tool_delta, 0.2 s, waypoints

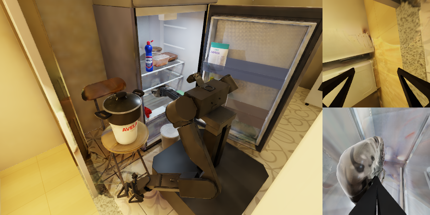R -9 789 1470, -25 34 91, -9 -94 33, 0. L -201 926 462, -82 50 -27, 48 86 16, 99. Camera 1224, 0 56 83, 100 0 0

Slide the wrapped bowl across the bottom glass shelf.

R521453474508502497500 L500500500500500500501
